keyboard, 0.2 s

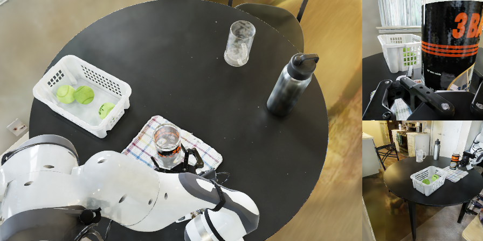R -51 842 325, -54 1 84, 84 0 54, 87. Camera 950, 0 89 45, 100 0 0

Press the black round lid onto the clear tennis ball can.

> d12 r3 s19
